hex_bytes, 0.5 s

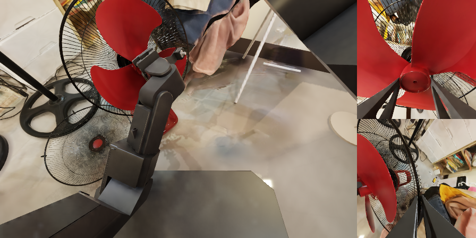R -120 141 519, -66 69 29, -22 -54 81, 9. L -111 306 380, -54 35 77, 41 90 -13, 63. Base. Camera 756, 0 87 50, 100 0 0

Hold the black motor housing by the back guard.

7FA7FF7FB800800800FFF7DE7F78228067F6807C65800800803
